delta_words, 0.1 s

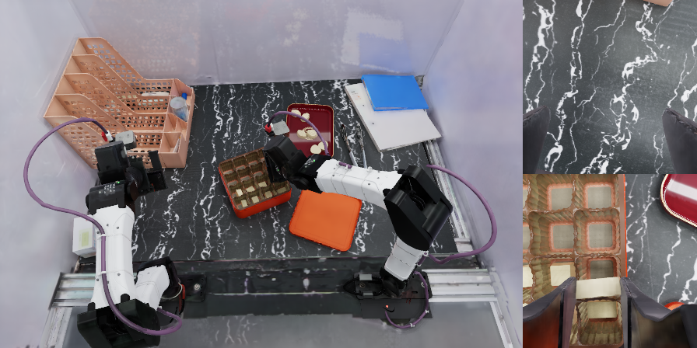R 20 855 519, -28 67 69, 94 3 35, 35. L -347 777 434, -18 71 68, 97 0 25, 92. Camera 954, -3 86 51, 100 3 0

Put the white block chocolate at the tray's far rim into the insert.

R left 5 up 4 away 1 ccw 1 tipleft 1 close 4 L right 0 tipaway 0
